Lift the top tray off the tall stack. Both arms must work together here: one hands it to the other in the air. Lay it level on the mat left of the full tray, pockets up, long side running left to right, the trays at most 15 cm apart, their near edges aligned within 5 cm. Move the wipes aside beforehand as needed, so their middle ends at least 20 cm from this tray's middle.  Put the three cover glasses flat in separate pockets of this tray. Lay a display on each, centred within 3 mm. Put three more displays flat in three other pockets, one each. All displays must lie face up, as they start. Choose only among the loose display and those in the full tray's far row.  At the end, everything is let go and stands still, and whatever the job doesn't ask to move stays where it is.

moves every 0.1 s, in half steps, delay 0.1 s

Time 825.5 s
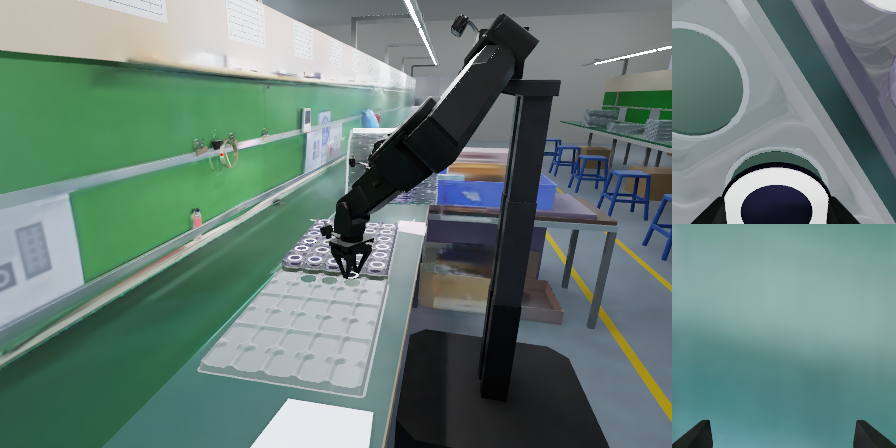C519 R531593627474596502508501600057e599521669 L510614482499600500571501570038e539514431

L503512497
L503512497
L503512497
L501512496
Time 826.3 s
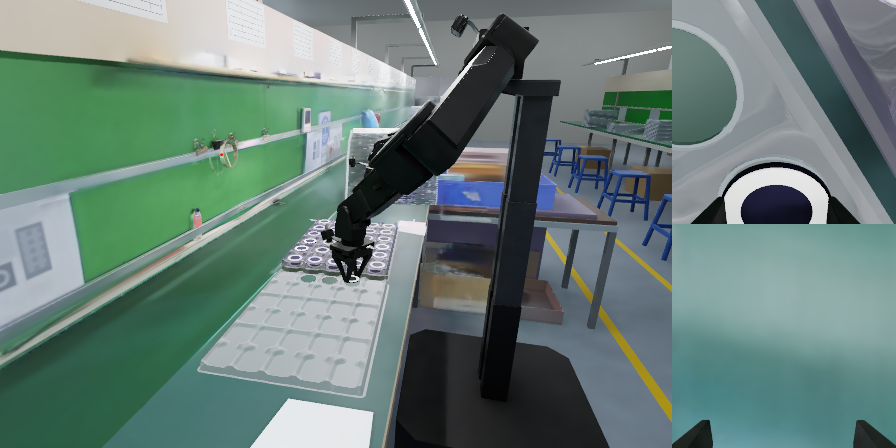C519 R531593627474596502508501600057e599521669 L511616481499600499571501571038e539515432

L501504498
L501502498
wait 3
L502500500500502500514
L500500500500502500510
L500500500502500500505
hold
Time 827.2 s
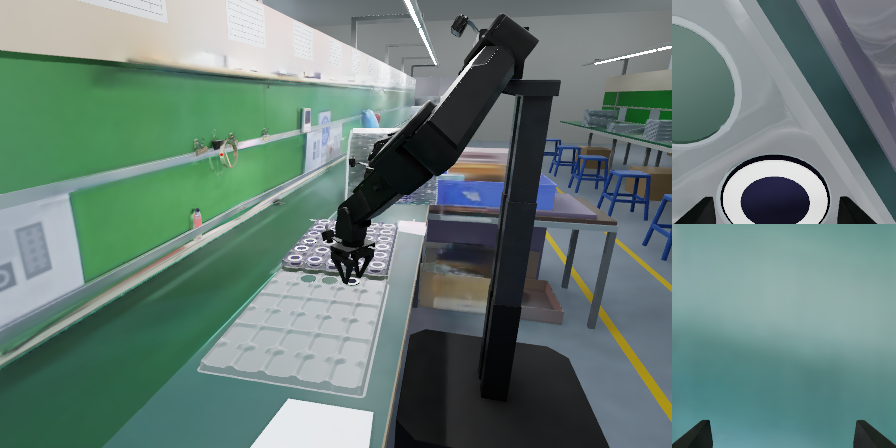C519 R531593627474596502508501600057e599521669 L511616481499600499571501570048e539515432

hold
hold
L497494497
L493488498
L494476501
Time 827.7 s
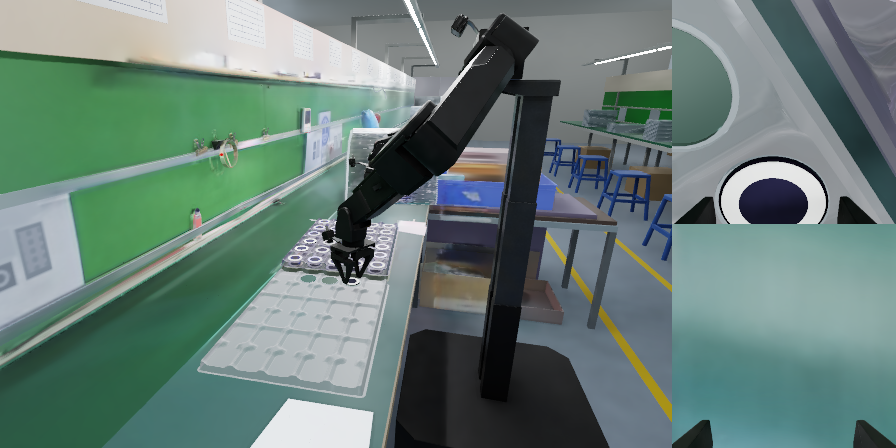C519 R531593627474596502508501600057e599521669 L511617481499600500571501570048e539515432

L492464502
L479448517
L463436536
L443446563506500507500
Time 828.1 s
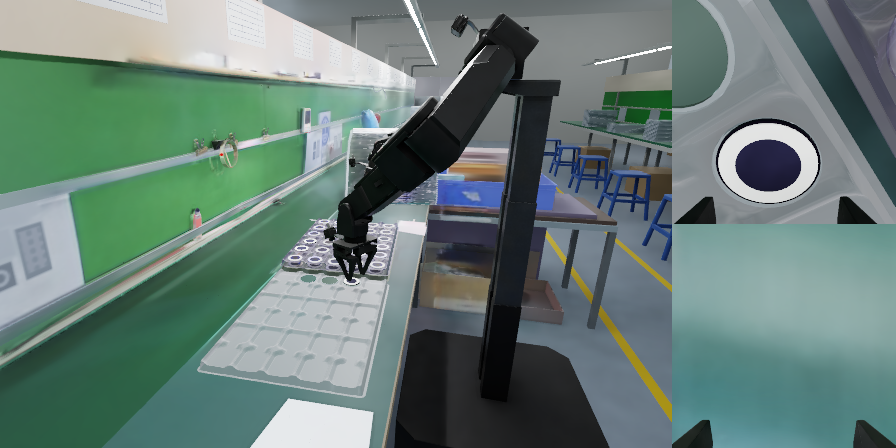C519 R531593627474596502508501600057e599521669 L512612481503600497571500570048e539513431

L436462575506500507500
L444480577505500505500
L439482570505498505500
L434480559
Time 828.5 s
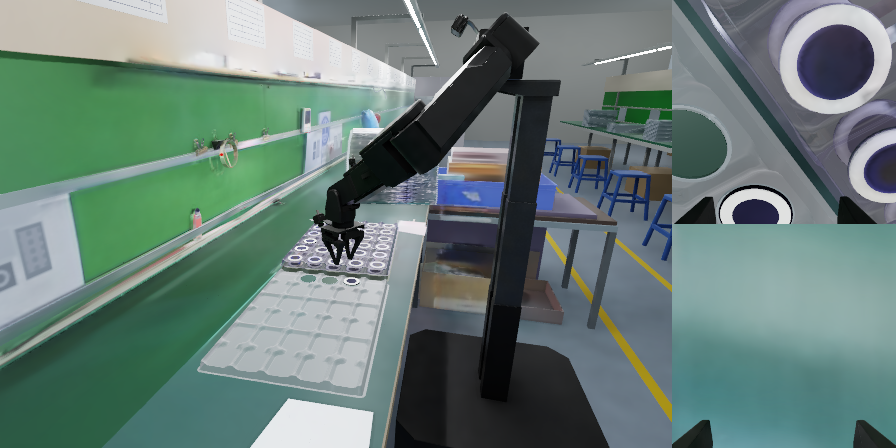C519 R531593627474596502508501600057e599521669 L504608493502600499571500570048e534515437

L430480560501496506500
L433480565503498505500e471518550
L436480567e473518552
L435480563501496506500
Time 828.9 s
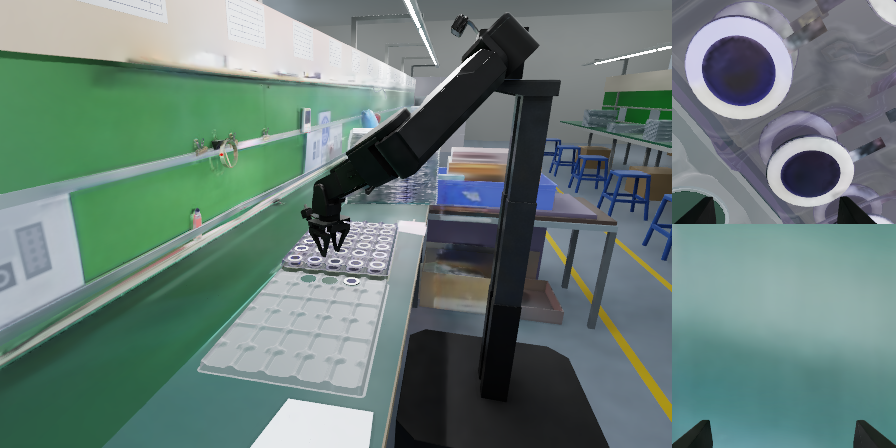C519 R531593627474596502508501600057e600521669 L495607504502600499570499571048e529518446

L434480561501496506500
L429476564501498506500
L432478559501496506500
L432480561501496506500
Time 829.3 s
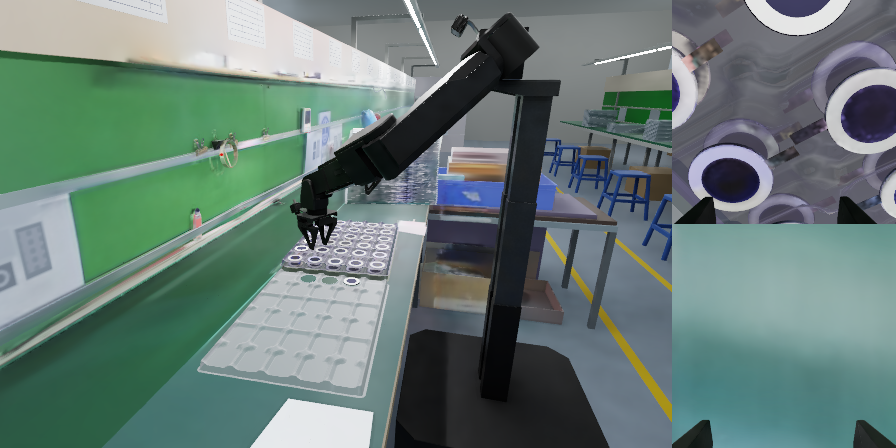C519 R531593627474596502508501600057e600521669 L486606515501600499569500572048e523521458

L440482558
L442480551
L456480533
L464492523
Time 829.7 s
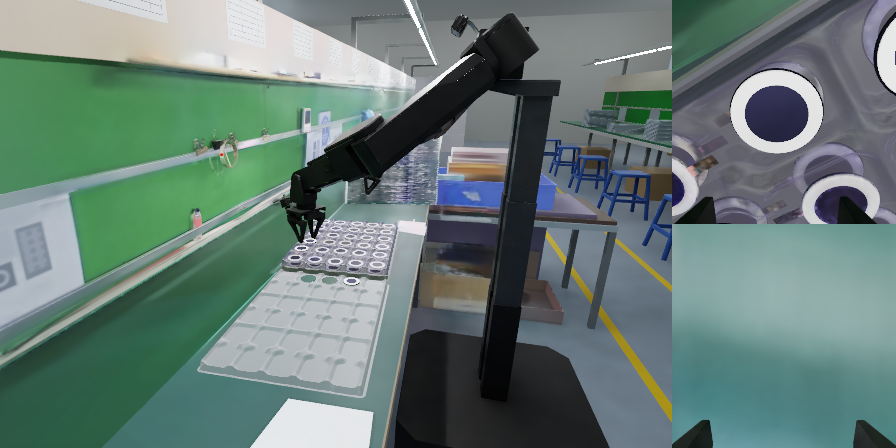C519 R531593627474596502508501600057e600521669 L478605526501600499569500573048e519522469

L470502522
L473502525503496503500
L479498517
L485498506
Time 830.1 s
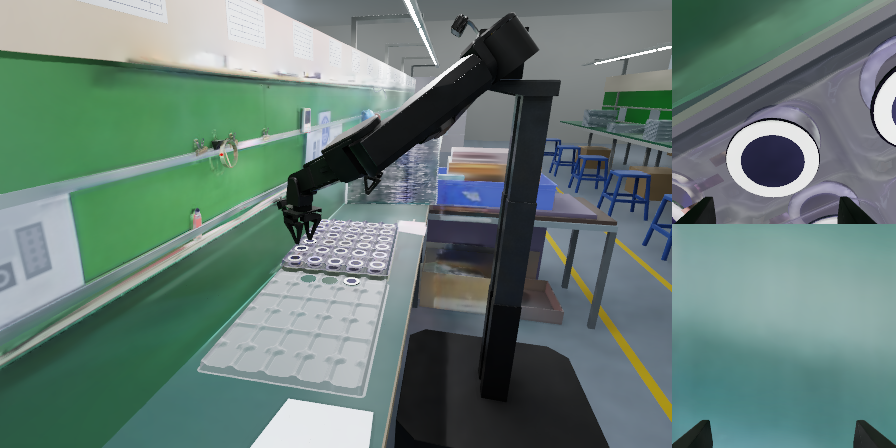C519 R531593627474596502508501600057e600521669 L476608529500600499568500574048e518522474

L490502502
L495504505
L496504507
L499508506
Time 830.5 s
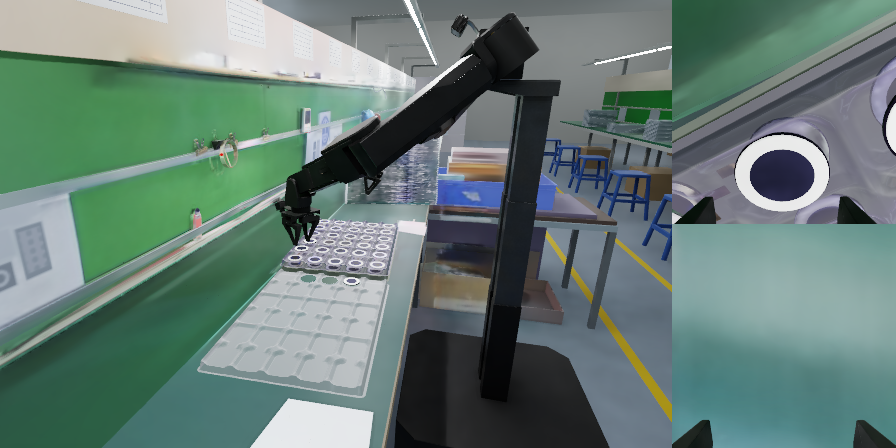C519 R531593627474596502508501600057e600521669 L474609529499600500567501574048e518523475

L501508504
L503506503
L503502503
L501500504
